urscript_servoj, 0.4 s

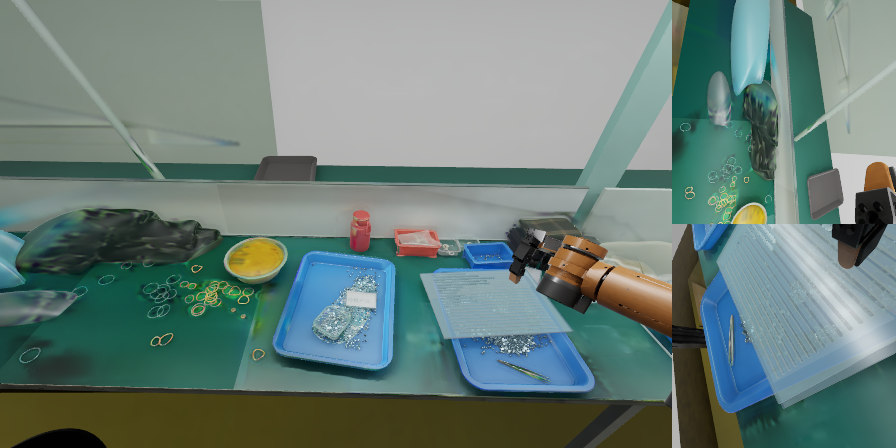R joints 135 -64 52 47 -4 -62 -96, 770 -579 847, -26 47 -85, -17 84 51, 150, tips -96 -47 167, -183 -206 115, -160 -228 106, -38 -90 41, -19 -109 34. L joints -151 18 -70 94 -36 -26 134, 792 655 1557, 58 5 -81, 63 60 49, 49, tips -96 74 149, -102 124 152, -77 141 150, -38 91 41, -19 109 34. Torso joints 579. Base. Camera 93 2 1549, 81 0 -59, 0 -100 0
servoj([2.3596, -1.1173, 0.9034, 0.8162, -0.0735, -1.0810, -1.6700]) # right
rq_move(0) # right
set_thumb([-0.096, -0.047, 0.167]) # right
set_index([-0.183, -0.206, 0.115]) # right
set_middle([-0.160, -0.228, 0.106]) # right
set_ring([-0.038, -0.090, 0.041]) # right
set_little([-0.019, -0.109, 0.034]) # right
servoj([-2.6316, 0.3132, -1.2216, 1.6366, -0.6324, -0.4560, 2.3474]) # left
rq_move(173) # left
set_thumb([-0.096, 0.074, 0.149]) # left
set_index([-0.102, 0.124, 0.152]) # left
set_middle([-0.077, 0.141, 0.150]) # left
set_ring([-0.038, 0.091, 0.041]) # left
set_little([-0.019, 0.109, 0.034]) # left
set_torso([0.579])
set_base([0.000, 0.000, 0.0000])

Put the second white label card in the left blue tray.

servoj([2.3128, -1.0927, 0.9175, 0.8858, -0.0756, -1.0767, -1.6808]) # right
set_index([-0.184, -0.206, 0.114]) # right
set_middle([-0.162, -0.230, 0.104]) # right
set_ring([-0.038, -0.091, 0.042]) # right
rq_move(175) # left
set_thumb([-0.096, 0.073, 0.150]) # left
set_index([-0.101, 0.123, 0.152]) # left
set_middle([-0.077, 0.140, 0.150]) # left
set_ring([-0.037, 0.091, 0.042]) # left
set_base([0.000, 0.000, 0.0009])
